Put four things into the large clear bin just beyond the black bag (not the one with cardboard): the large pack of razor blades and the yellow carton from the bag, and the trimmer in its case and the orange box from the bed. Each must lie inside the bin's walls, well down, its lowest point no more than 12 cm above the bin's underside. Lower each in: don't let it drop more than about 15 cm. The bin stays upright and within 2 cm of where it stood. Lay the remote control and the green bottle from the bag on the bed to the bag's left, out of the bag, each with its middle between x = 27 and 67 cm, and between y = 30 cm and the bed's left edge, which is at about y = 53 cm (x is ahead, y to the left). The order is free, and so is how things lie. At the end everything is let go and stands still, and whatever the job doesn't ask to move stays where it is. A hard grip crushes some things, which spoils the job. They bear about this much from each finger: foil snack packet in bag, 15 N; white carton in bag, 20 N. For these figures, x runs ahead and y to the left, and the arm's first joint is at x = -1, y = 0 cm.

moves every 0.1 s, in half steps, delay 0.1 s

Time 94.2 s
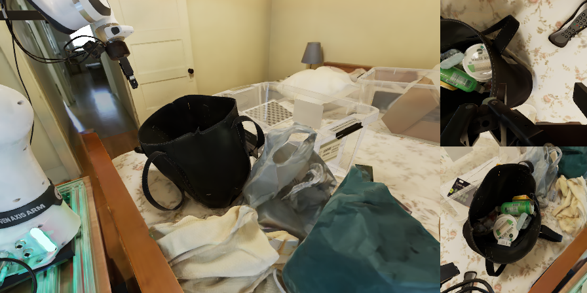C531 R417556460531593479460532586075e385453361

R570474445481466519500
R570476445481466519500
R568478446481466519500
R569478448483466518500
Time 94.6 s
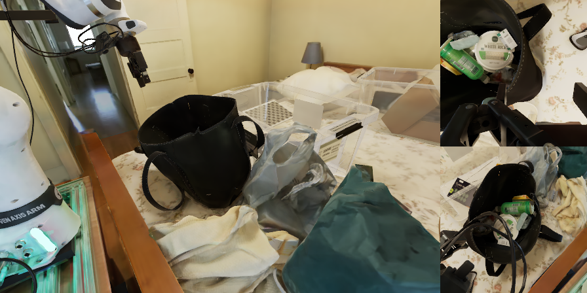C531 R429553452529593477445536575075e386452357

R572478449483466518500
R573480448483468518500
R575488447483468518500
R575496447483466515500
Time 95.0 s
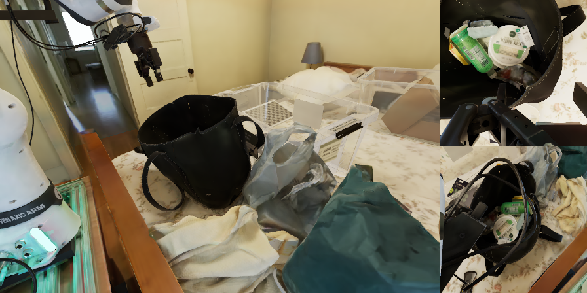C531 R441550445527593474432537563075e387451354

R575504447483466515500
R569520448486468511500
R567536452488470507500
R562548455490472506500
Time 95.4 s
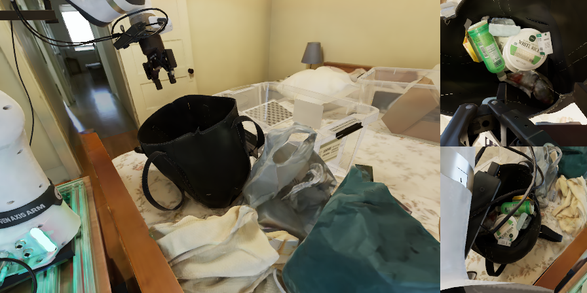C531 R453552436526592470422538550075e389451352

R554560457490474504500
R547570462492478503500
R543576467494480501500
R541582468494482501500
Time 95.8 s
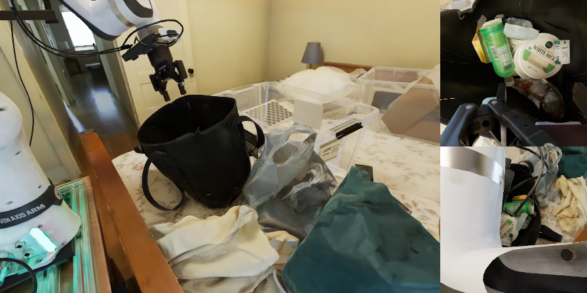C531 R460560428529590469418540540075e390451352

R542584469494482501500
R545584470494484501500
R548584471496484500500
R550584471494484499500
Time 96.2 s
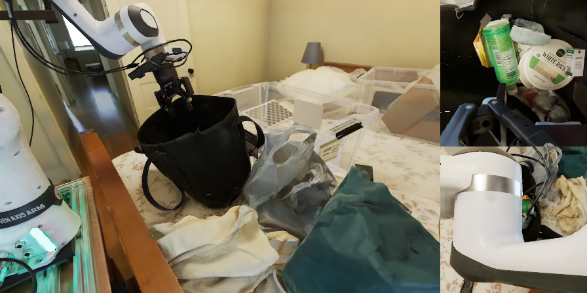C531 R465572422532589468416543533075e393451354

R551582473496484498500
R554582474497486495500
R555582475499486494500
R556582477499488491500
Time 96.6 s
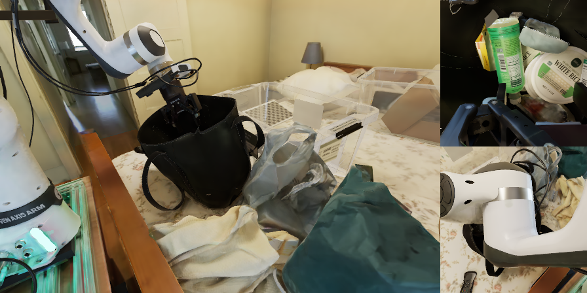C531 R472584416537587469414545525075e397453358

R544560487501492494500
R540554489501494494500
R540546492501494494500
R542544493500494493500
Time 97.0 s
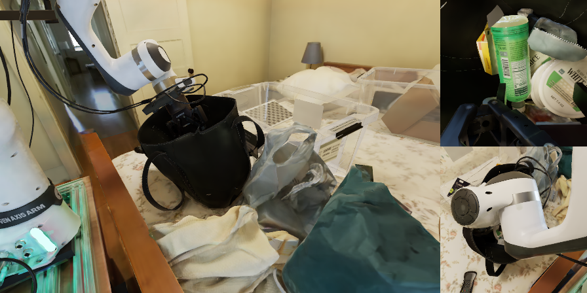C531 R477593412542586470415549520075e402455361

R540542492501494494500
R535538495
R531532497501498497500
R529528498
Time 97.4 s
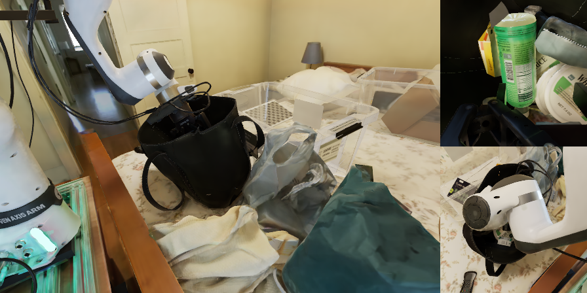C531 R480598409545585472416551518075e405456364

R527522502501498497500
R528520504
R530520503502498496500
R532520502
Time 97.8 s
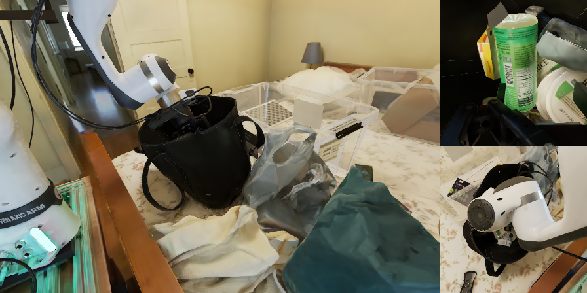C531 R481601408547584472416552517075e406457365

R530518503
R526514505
R524510509
R522508510
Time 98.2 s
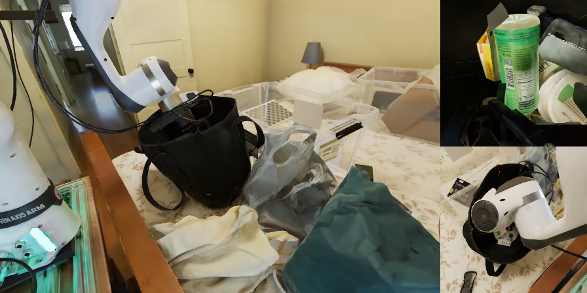C531 R482602407547584473417553516075e407458366

R523506511
R521506508
R516506507
R509504504
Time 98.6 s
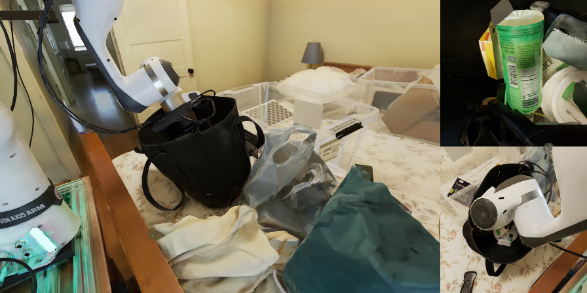C531 R484603408548584473417553517075e408459367

R502502503
hold
hold
R497496499
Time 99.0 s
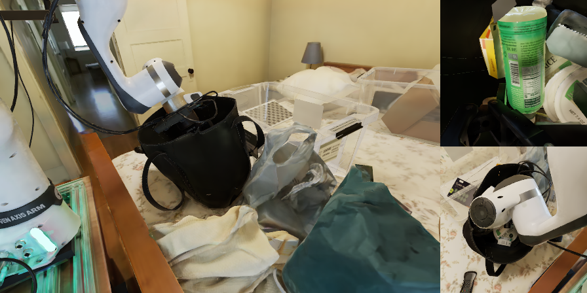C531 R486604409548584473417553517075e410459368

R497496499
R497496499
R497498499
R497498499
R497496499
R497498499
R509512495498500504500
R523526491499504510500
R534542486498506515500
R544554484498508520500
R546560488497508518500
R544560492497506518500
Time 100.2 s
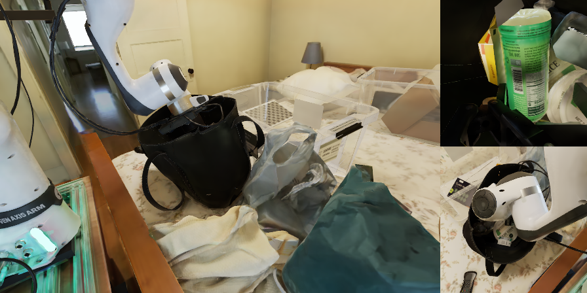C531 R489607406542586472415549520075e413461369

R529548498498502513500
R524544501497502511500
R520540502498502508500
R517536501498502508500
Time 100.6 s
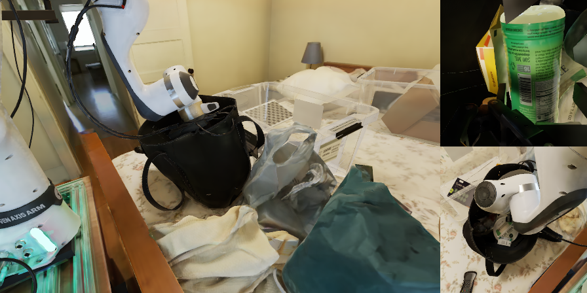C531 R494613405538588470413545521075e419465372

R515534502498500508500
R514532500498500508500
R513532502497500507500
R513530502499502506500
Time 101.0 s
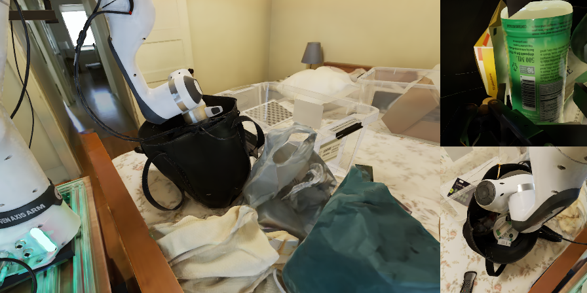C531 R496616404536588469413544522075e421468374

R511528503499502506500
R511526503500502507500
R508522502500502507500
R507520503499500506500
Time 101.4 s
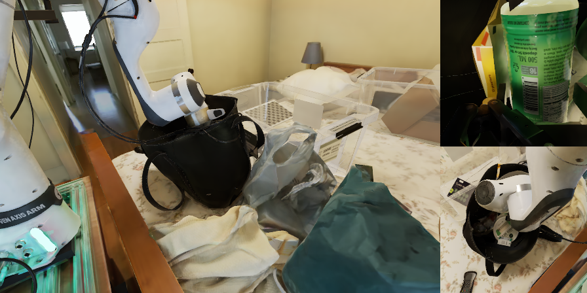C531 R497618404535588468412543522075e423469375

R504516502
R502514503
R502512503
R502512503
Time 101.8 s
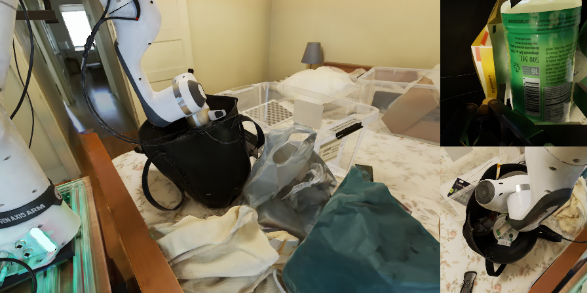C531 R497619404535588468412543522075e424470375

R501510502
R501508502
R502506499
R500502500
